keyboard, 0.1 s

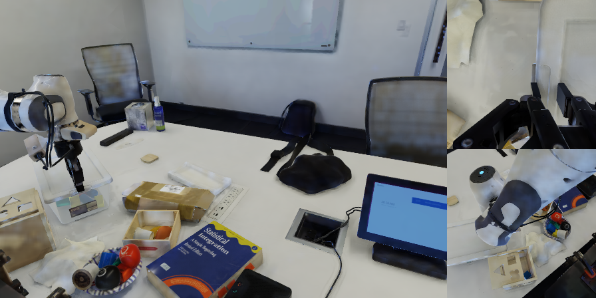R -471 501 790, -1 100 -3, -59 2 81, 26. Camera 631, -1 44 90, 100 3 0

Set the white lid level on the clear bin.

> f1 z11
